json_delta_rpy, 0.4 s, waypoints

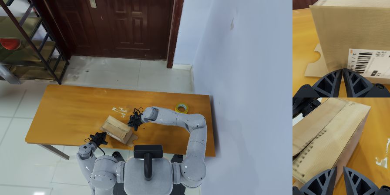R 395 148 130, -1 72 -69, 100 2 0, 11. L 348 343 54, 75 -33 -58, -41 -91 0, 11. Camera -130 -1 1424, 51 1 -86, 1 -100 -1

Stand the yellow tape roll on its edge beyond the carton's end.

{"right": {"position": {"x": 3.5, "y": -10.9, "z": 11.1}, "rotation": {"roll": -1.2, "pitch": -0.3, "yaw": 0.5}, "grip": 0.11}, "left": {"position": {"x": -9.7, "y": 9.7, "z": 7.8}, "rotation": {"roll": 0.1, "pitch": -0.1, "yaw": 0.0}}}
